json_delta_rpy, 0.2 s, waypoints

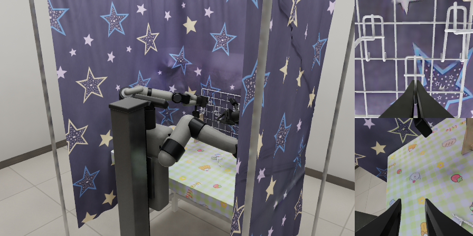R 480 -134 266, -2 91 -41, 83 -22 -52, 28. L 653 49 299, 95 -11 -29, 11 99 0, 2. Base. Camera -954 -837 857, 77 53 -34, 57 -82 0

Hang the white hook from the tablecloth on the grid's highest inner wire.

{"right": {"grip": 0.33}, "left": {"position": {"x": -0.6, "y": -0.5, "z": -0.6}, "rotation": {"roll": 0.1, "pitch": 0.1, "yaw": 0.1}, "grip": 0.00}}
